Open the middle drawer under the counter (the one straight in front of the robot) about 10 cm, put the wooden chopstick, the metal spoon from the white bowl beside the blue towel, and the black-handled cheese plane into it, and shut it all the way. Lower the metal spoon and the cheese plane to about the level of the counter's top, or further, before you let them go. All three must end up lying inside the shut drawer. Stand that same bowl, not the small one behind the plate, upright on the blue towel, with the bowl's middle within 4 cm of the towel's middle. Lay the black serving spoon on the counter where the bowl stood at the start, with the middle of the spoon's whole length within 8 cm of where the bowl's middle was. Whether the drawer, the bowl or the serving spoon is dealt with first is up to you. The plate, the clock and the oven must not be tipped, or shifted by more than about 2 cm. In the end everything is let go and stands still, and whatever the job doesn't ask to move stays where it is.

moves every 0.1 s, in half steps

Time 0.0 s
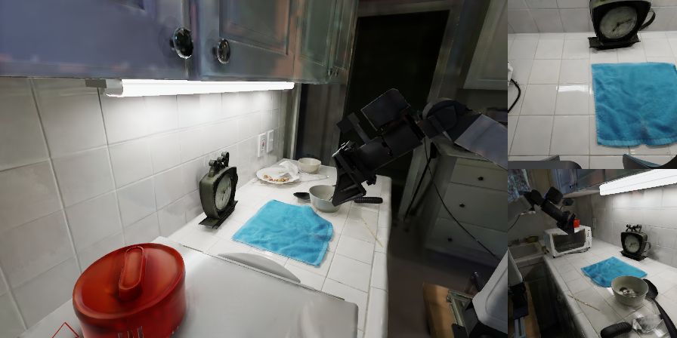C520 R554564383435568534547501588074

R526526479492482490500
R552554457483464482500
R589588441471454474500
R617612433460454469500
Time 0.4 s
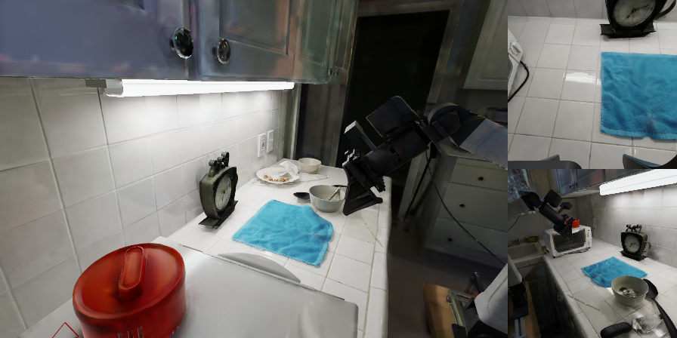C520 R561570379436573522536504593074

R620620437450462477500
R610618440444470487500
R604618451442486501494
R599616457445496512494
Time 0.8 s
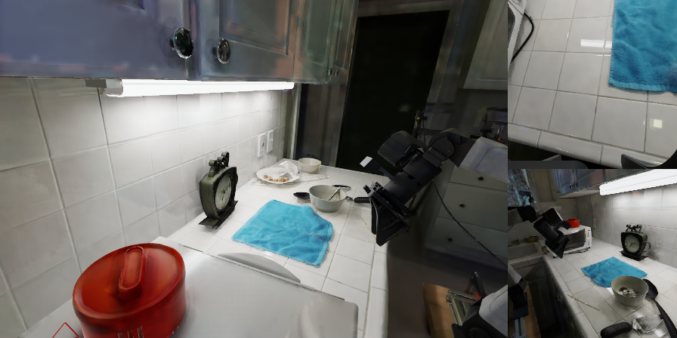C520 R581590375441580499533525591068

R595620471462510525492
R587622483477520535500
R571630501500524543493
R553634525517526547500
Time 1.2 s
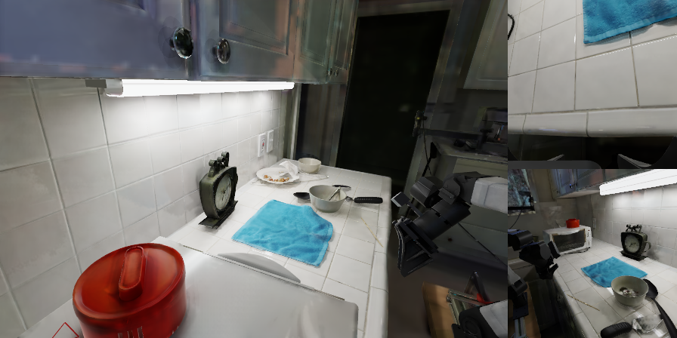C520 R598612373430572500545543578059

R527646544528518552500
R511652557534510553500
R494652546530504553500
R488648533525504550500
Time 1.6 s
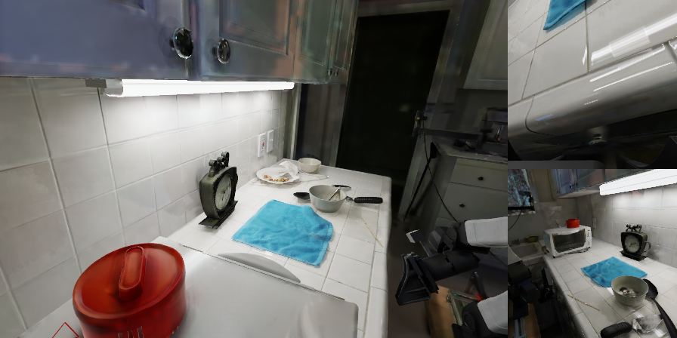C520 R602635375418556511545551573057

R482610495505506539500
R483572467490508530500
R489530481498506518500
R493510493502504511500
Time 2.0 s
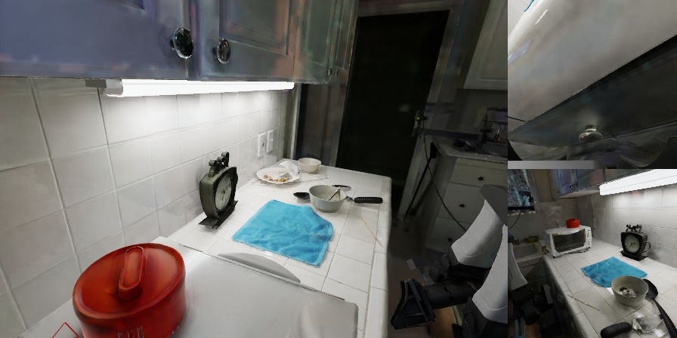C520 R600651370410543510538565566057

R494500498505502508500
R495496497503502507500
R495496492498502506500
R494496491497502505500
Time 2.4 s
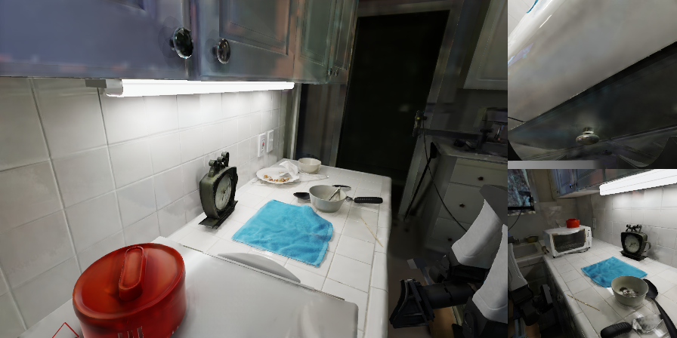C520 R600651371410541511537563568057

R495498490497502505500
R495498490
R497498493
hold
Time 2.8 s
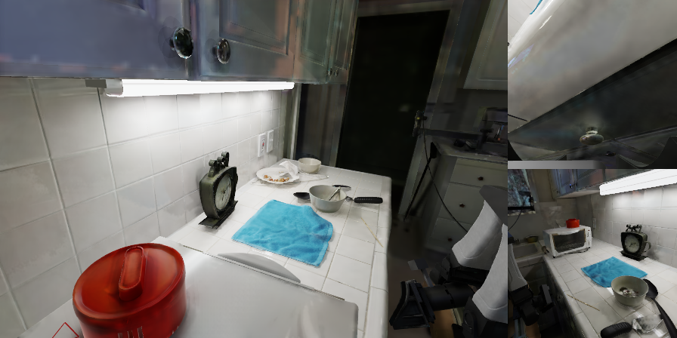C520 R599651370409540512537564567057

hold
hold
R494506517502502497500
R488512533506502494500
R482512536508502495500
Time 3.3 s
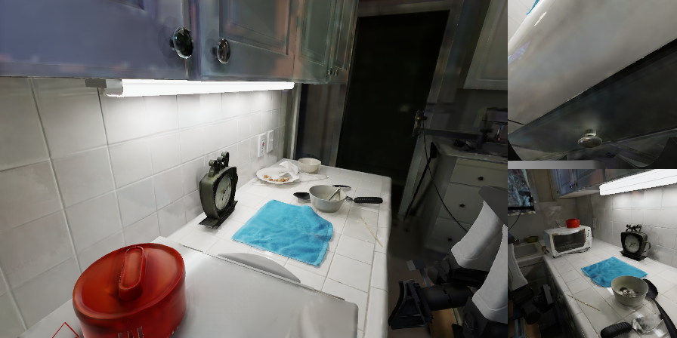C520 R599651371409540512537564567057

R477508535509502497500
R477504528508504498500
R476502525507504500500
R479502522504504501500
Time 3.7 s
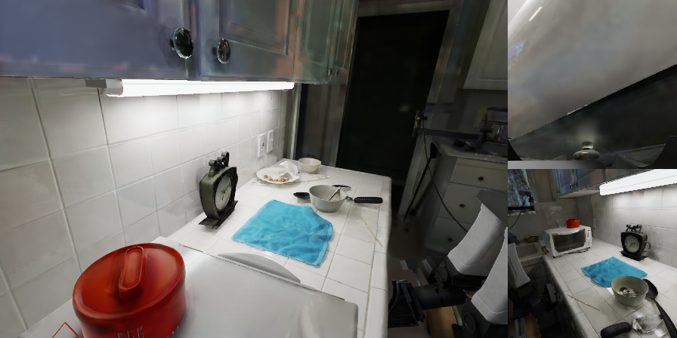C520 R595653373409540513537562569057

R478502519504504501500
R482506502497502501500
R485510486490500501500
R493508488491500499500
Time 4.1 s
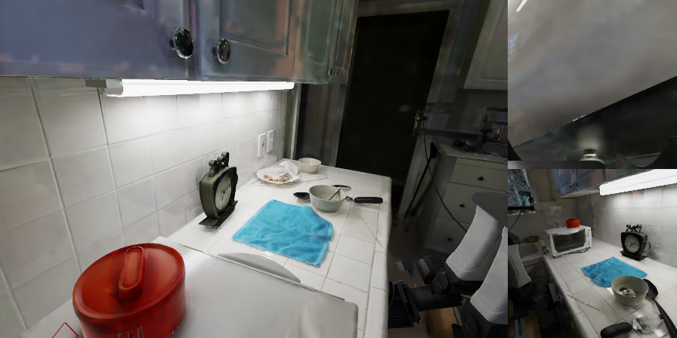C520 R592654372409539512536564567057

R494506494
R497502501499500497460
R499502502501500498460
R499504502499500497460
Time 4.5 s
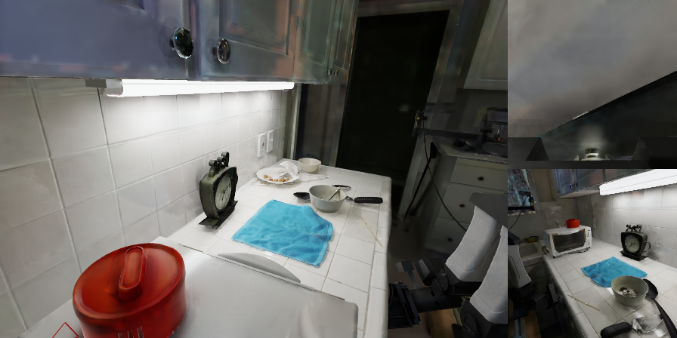C520 R592654372409539512536565567030

R499504502499500497471
R500504500499500497472
R499504502499500497472
R505506482493496496490
R511508462489492495490
R521506449484492492490
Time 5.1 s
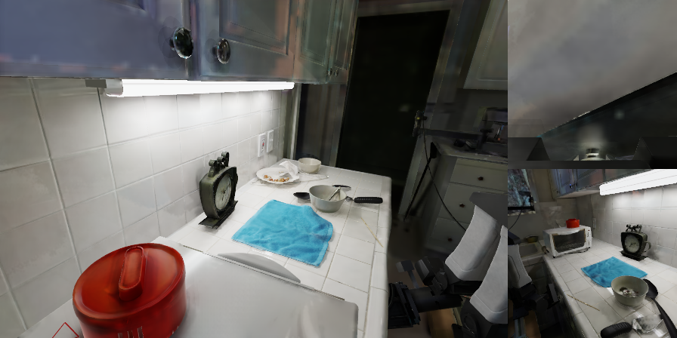C520 R592654371409539511536565567029

R529506438482492491490
R537506429479492484490
R542506425477492480490
R550504420474490474490
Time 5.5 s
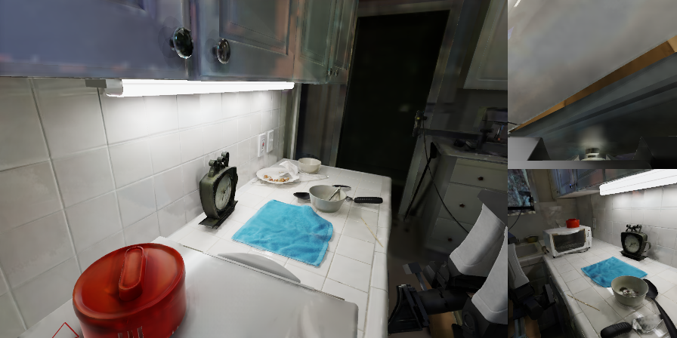C520 R597654368410543511539564567028

R556504414470488469490
R563502414467484469490
R569500416465480470490
R570500429468482477490
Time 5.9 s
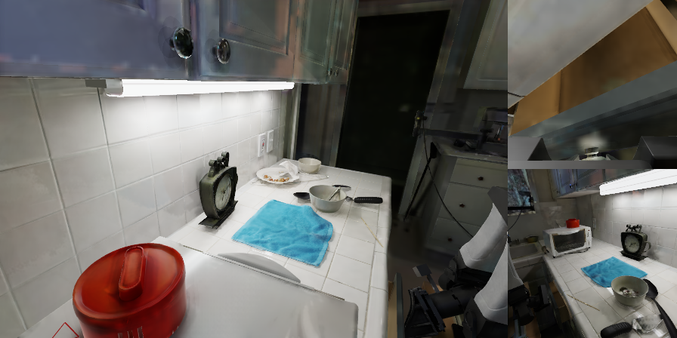C520 R606654364415552508545563564028

R570502443470486483490
R557502461473496490490
R546502477478502493490
R533502486485500493490
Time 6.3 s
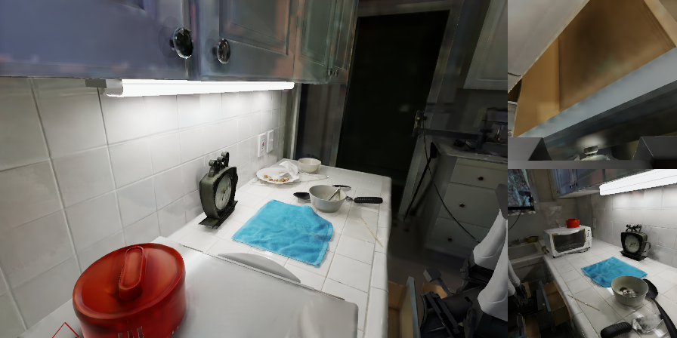C520 R612654360416554505547568556028

R524504489490498493490
R519504493493496493490
R518504495494494491490
R517502496494494491490
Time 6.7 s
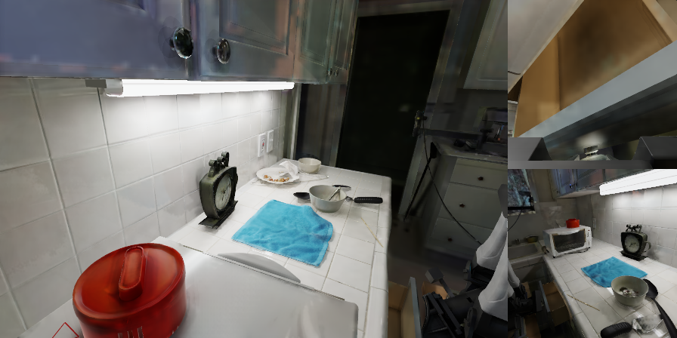C520 R613654360416554505548569555028

R517502496493494493490
R514502497494496494490
R510502499496498495490
R506502502
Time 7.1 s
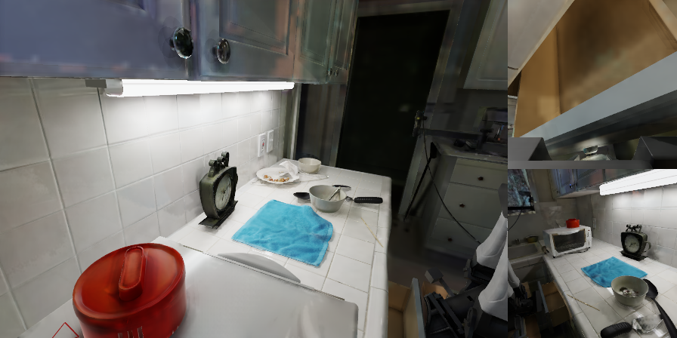C520 R614654359417556502548569554028

R503502502
R502502504
R501502506
R501502506
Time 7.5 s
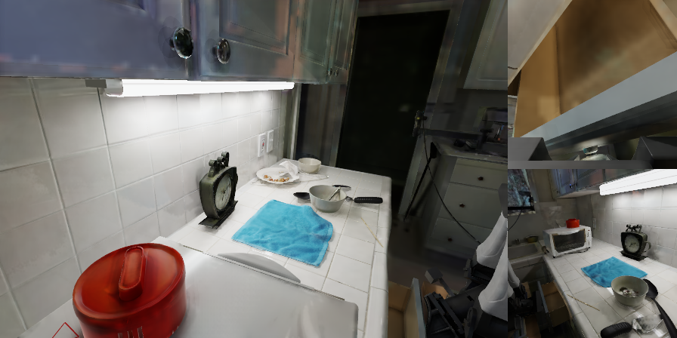C520 R615654359418557501548569554028

R502502504
R502502504
R501502503
R501502503
R501502503
R501502503
R501502503503500499514
R501500503503500499510
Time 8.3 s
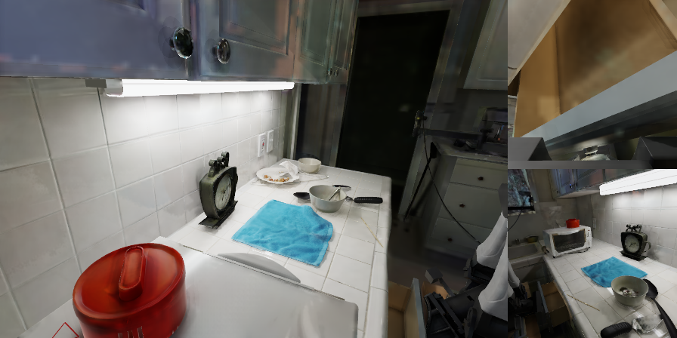C520 R615654359418557501549570553033

R501500503503500499510
R501502503
R499498502504498501500
R497494498502498501500
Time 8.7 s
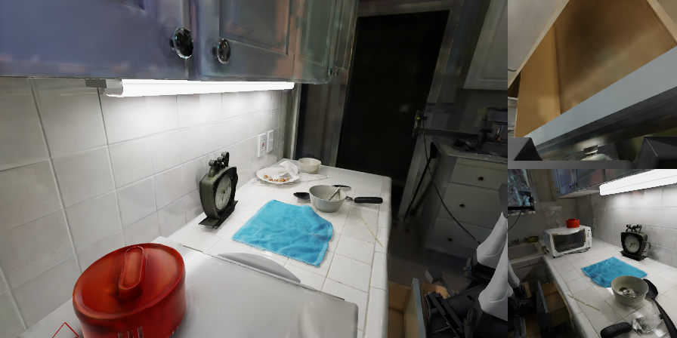C520 R615654359418557501549570552038

R501484503499498504500
R503474507497498505500
R505464510495498508507
R503458509492498509507
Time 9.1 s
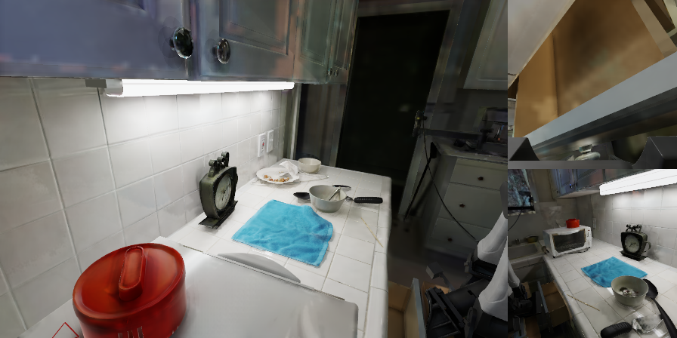C520 R617652362419558502550568553043

R507448522491500511500
R511438526487500513500
R520426535482500510500
R520418532476500508500
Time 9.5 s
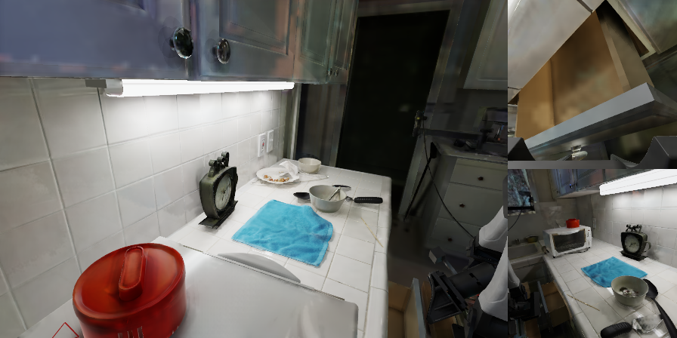C520 R623647370420559504551566555045

R512402510458500499500
R508392495445502486500
R505384508447500463500
R505380522453498443500
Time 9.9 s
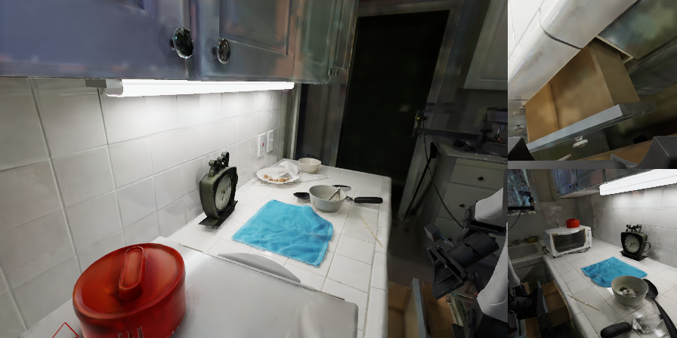C520 R630633381431573495562562549045

R490386548464500434500
R480398563474502430500
R463414569484510433500
R454426570489518436500
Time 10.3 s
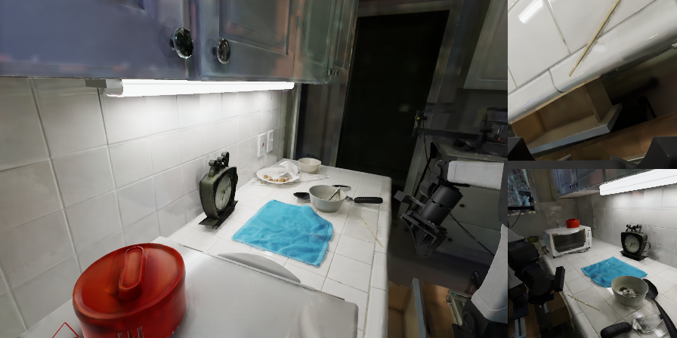C520 R627615399463593496578534553045

R447440571497528443500
R445450574501534448500
R442454574511542454492
R442454579517548459492
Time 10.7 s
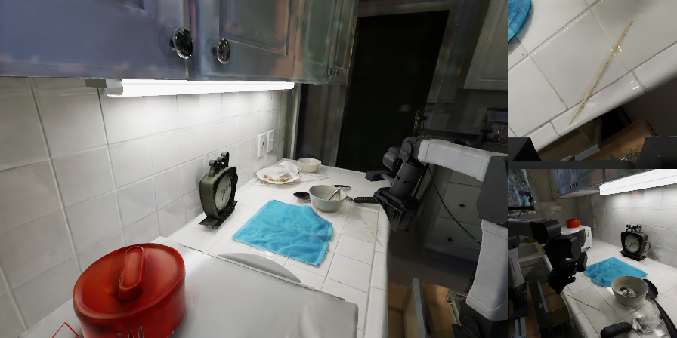C520 R616605416487599511589507545036

R440456581523556468494
R440456585529562474500
R439460589535568482494
R438462596541570488500
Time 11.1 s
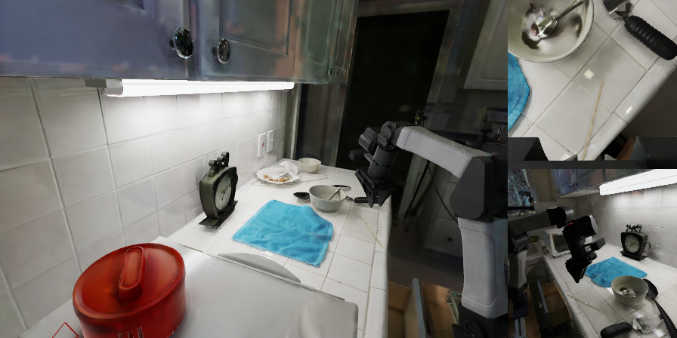C520 R605594434504593536598489518029

R430466607549574501500
R423468622558576509500
R418478630564574523500
R411486637570572531500
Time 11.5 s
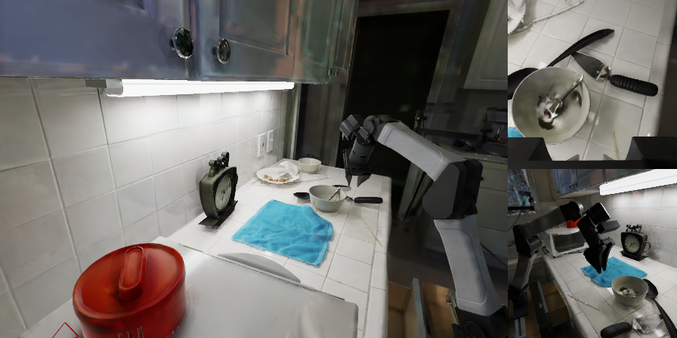C520 R593586455516577562598497480028

R413516622566568538500
R413536615564562541500
R434584569533544526500
R455618528506526513500
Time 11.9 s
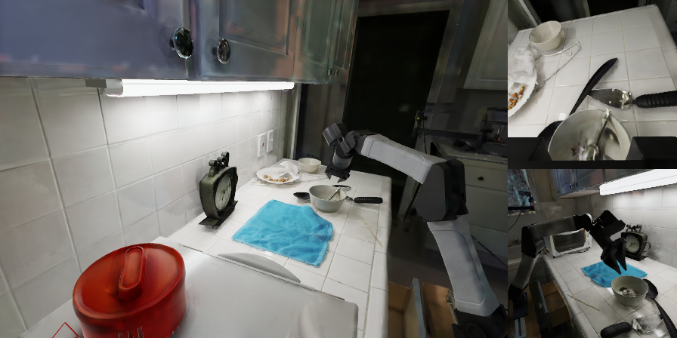C520 R582590470525559577587521456028

R479610517493516503500
R494596517487510498500
R494568513488504497500
R493548500489500498500
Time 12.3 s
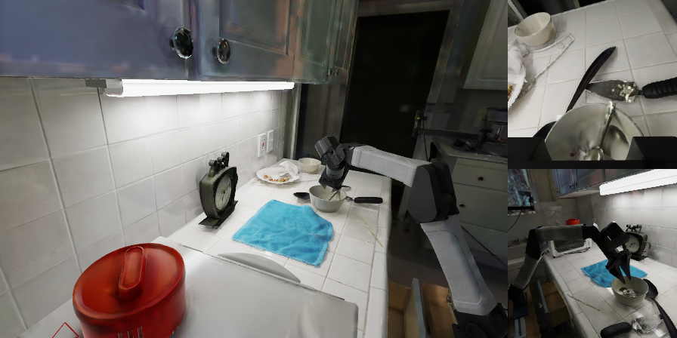C520 R581600473528560575584522450028

R497528493492498497500
R498522492492498497500
R498524489491498496500
R500526486489498495500
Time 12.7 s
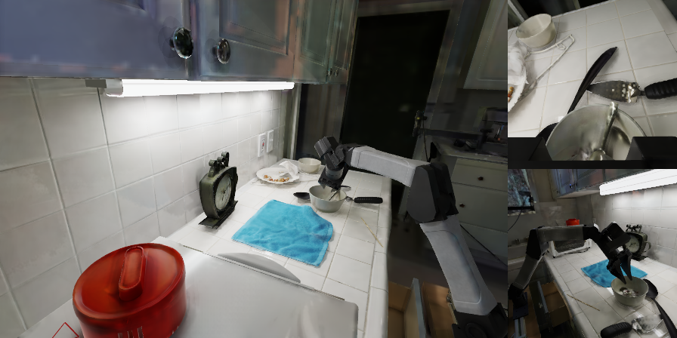C520 R580601474528560575584523450028

R500526486489498495500
R500526488489498495500
R499524490491498496500
R498520492492498497500
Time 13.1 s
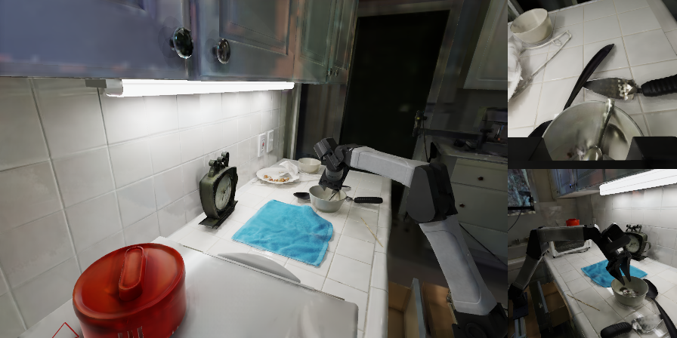C520 R581603472529562573584520450028

R496512495
R495504497
R494500498
R494498501
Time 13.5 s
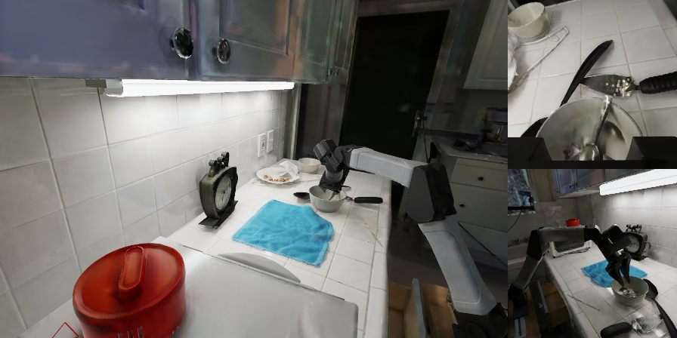C520 R581604472530563572584518449028

R494498501
R496498502
R497498501
R499498502
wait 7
R518508512502514504500
R537520520504530505500
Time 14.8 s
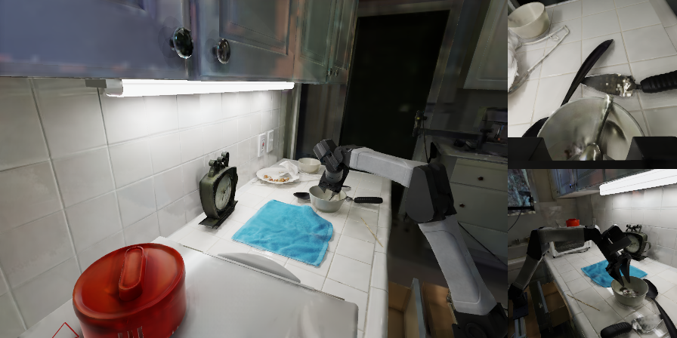C520 R581604472529563572583520448028

R541526524504534505500
R547530526501534503500
R548528522500530500500
R542524520500526500500
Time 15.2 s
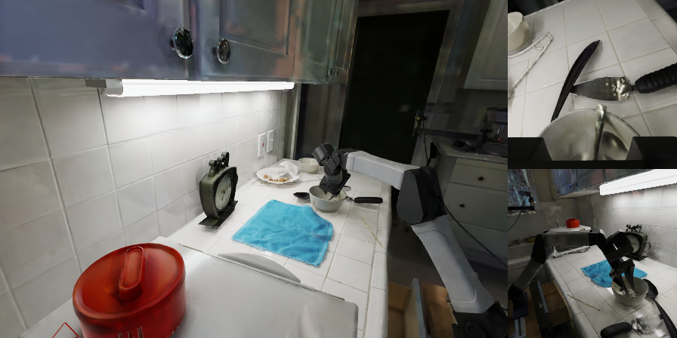C520 R584609477537563568574524438028

R536520518501522498500
R530518524503520499500
R526512515501514498500
R524508506499510497500
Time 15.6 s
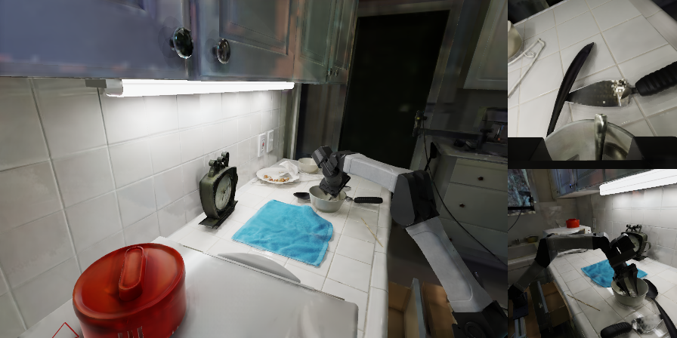C520 R586612481540562567569527433028

R523502498498508496500
R521500497499506494500
R521500497499506494500
R519502496497506493500
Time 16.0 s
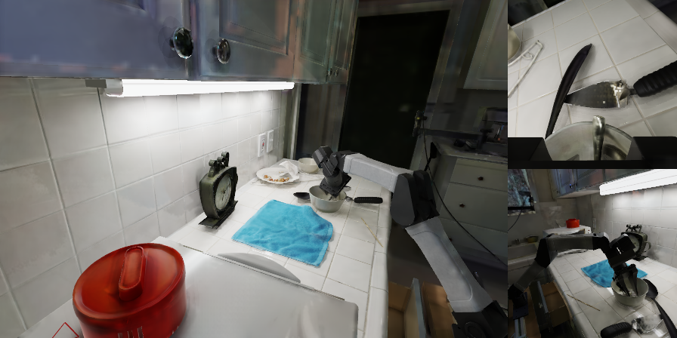C520 R587612481541562567569527432028

R517502496496504495472
R514502497498502496472
R508502498498502499485
R504502498498500499494
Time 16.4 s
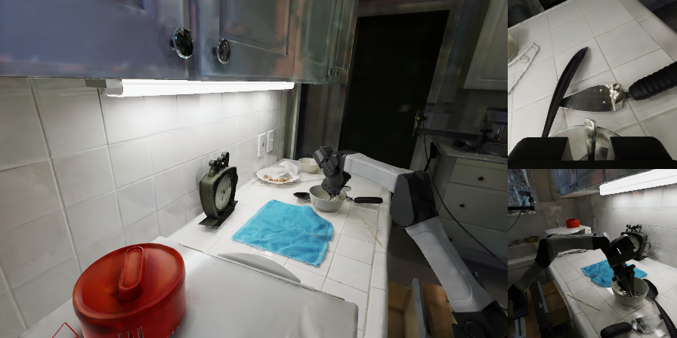C520 R588612481543562566568526431007

R504502498498500499494
R501502498498500499494
R498478499505500503494
R493452503511500505494
R487422506520500510494
R481392511527500513494
R481400511526500515494
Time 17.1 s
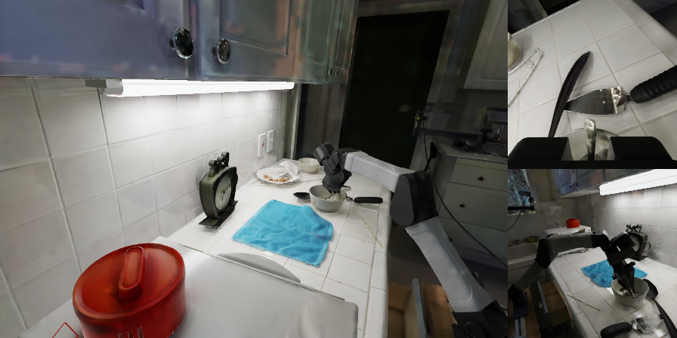C520 R588607482543560568567529432007

R481416507521500511494
R486446500515498507494
R485458497510498507494
R485464497508498505494
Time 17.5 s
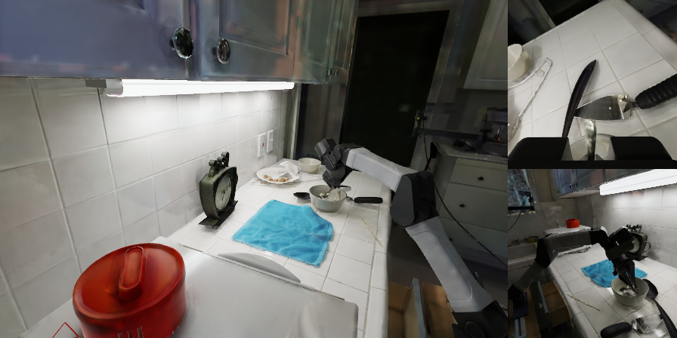C520 R588603483542558570566533433007

R485462497508498505494
R488464500508498505494
R491470499507498504494
R492482497
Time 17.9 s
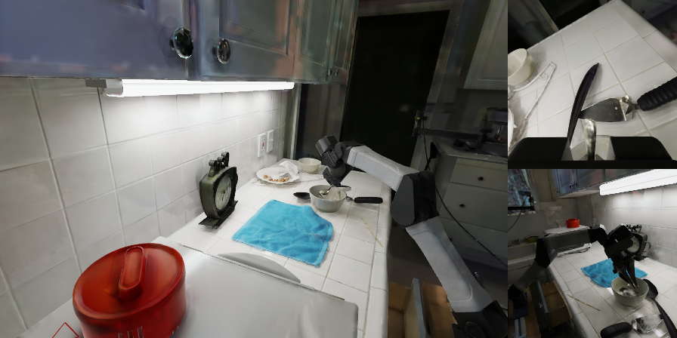C520 R587600483541557571565536433007

R492486497
R494490498
R497494501
hold
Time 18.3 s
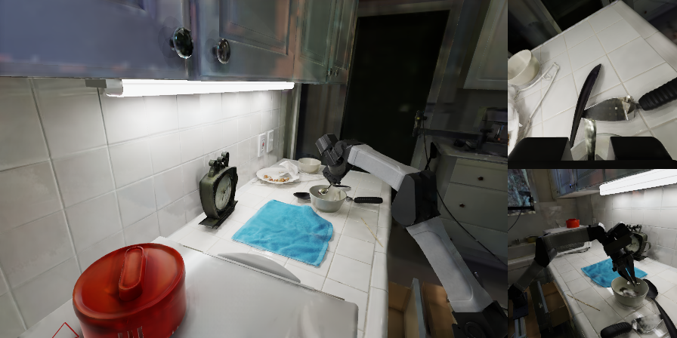C520 R587598482541557572566537434007

hold
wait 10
R509496468493504510494
R516490434487508520494
R539476389482512520494
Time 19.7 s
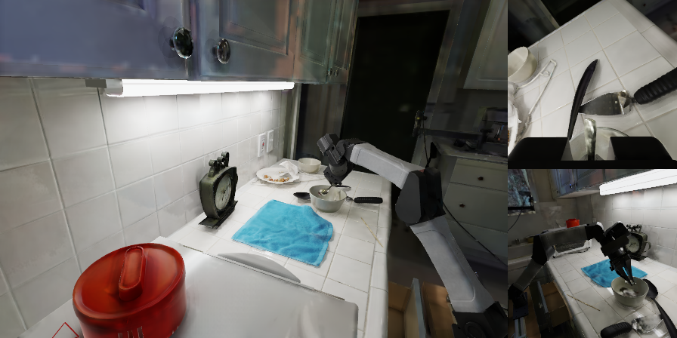C520 R586598480539559571564538433007

R556460362480516516494
R563470348481514507494
R560488346481510500494
R556524341475504486494
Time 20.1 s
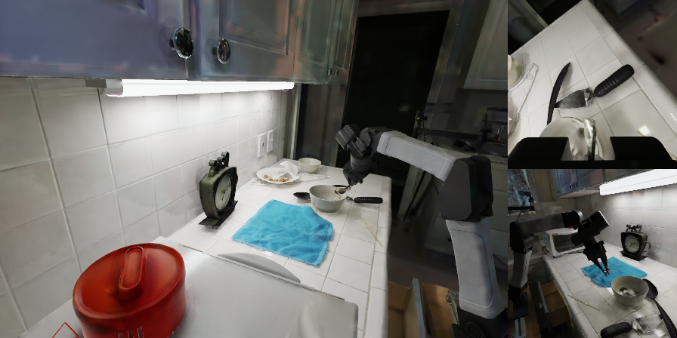C520 R597588455538566564557538427007

R553544341473500480494
R547554340474494471494
R553554339472490465494
R559548340477486461494
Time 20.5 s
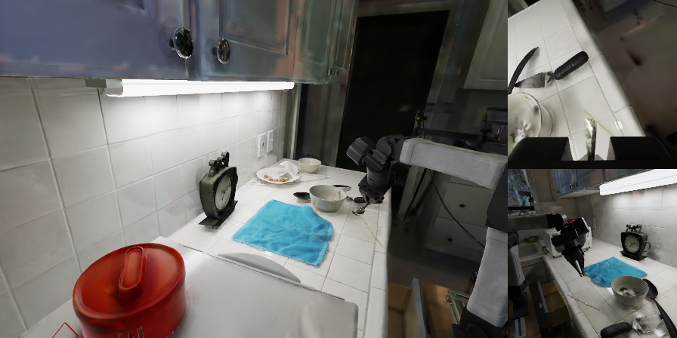C520 R602594430542569559564524427007

R563544341478482460494
R563546341481476459494
R561546344483472460494
R545552353491468470494
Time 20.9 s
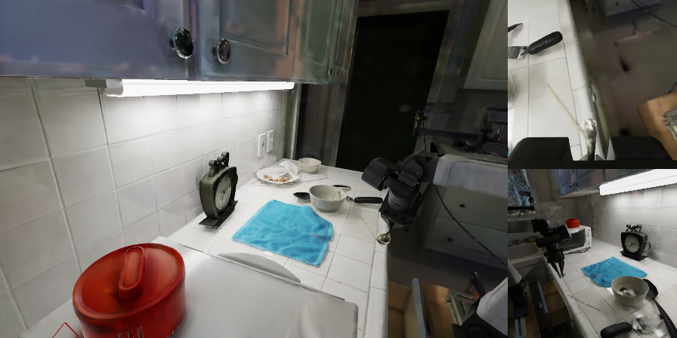C520 R608599404541567562577510437007

R532558363500466478494
R507578376509462497494
R490596386515462510494
R474608412514468519494
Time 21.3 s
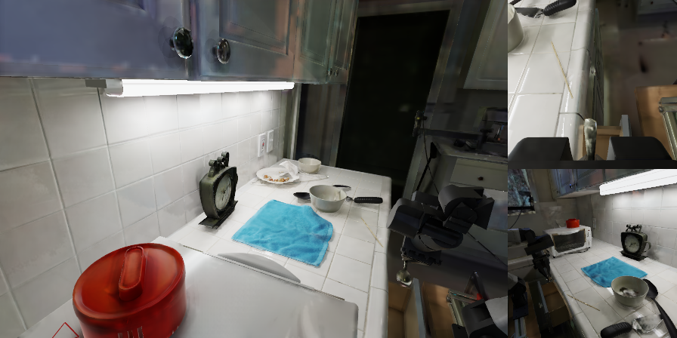C520 R607611382521565573591514462007

R460608436514474526494
R459600461512484522494
R461594472512486518494
R481580481511486502494
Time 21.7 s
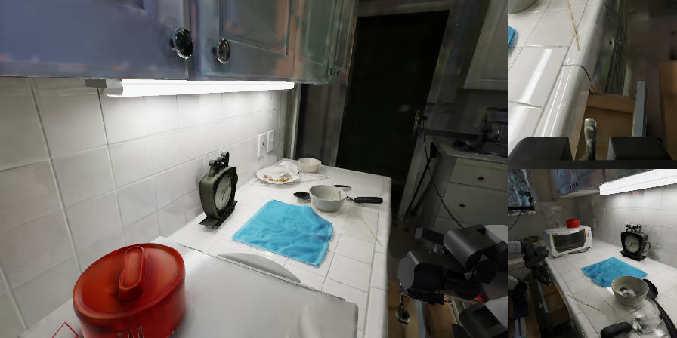C520 R601627373503564577594524477007

R501572484508486488494
R510548495507492485494
R511526502507496490494
R510510507508500495515
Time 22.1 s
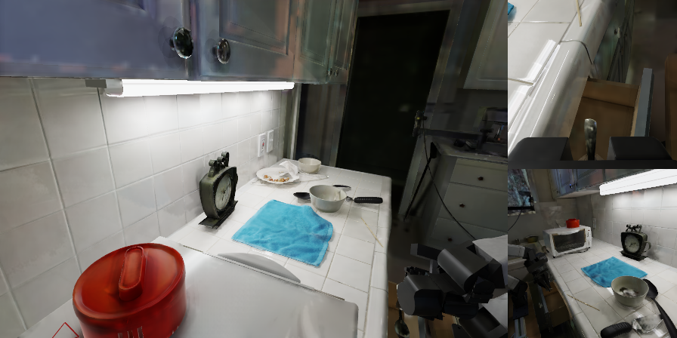C520 R601634371501564577596520482007

R510506507508500495516
R515508507507500493515
R515510507505500492500
R516508505504500491500
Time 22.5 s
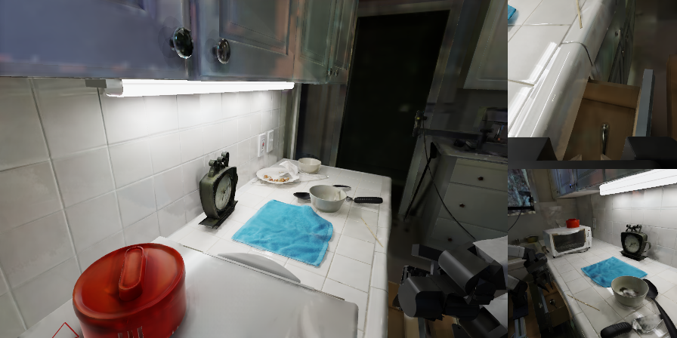C520 R601634371501562578596521482023

R509506504503500492500
R506502502
R504502501
R504500501
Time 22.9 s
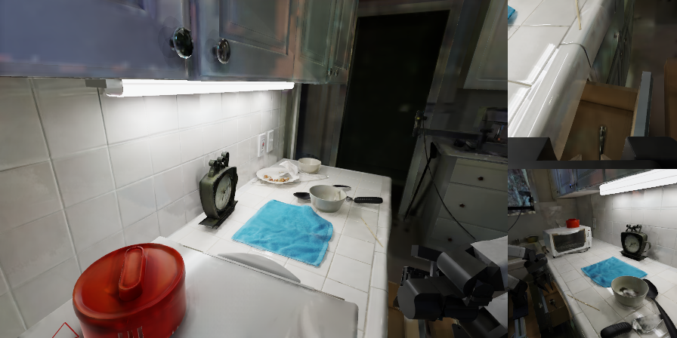C520 R602635371502561579597519482023

hold
hold
hold
R536480500488512490500
R569458500474524481500
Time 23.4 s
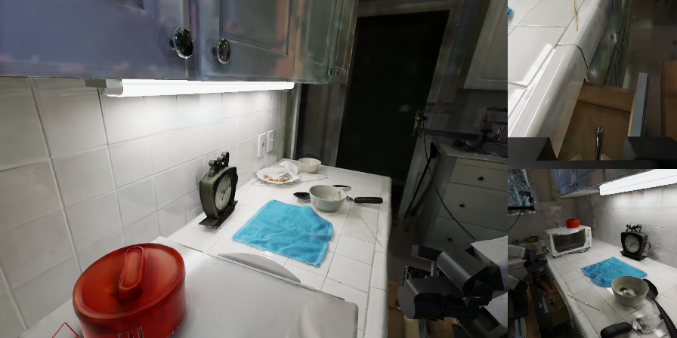C520 R603635372504561579597518482023

R560424522469548496500
R533402538469562515500
R500400574475564524500
R480408601479560529500
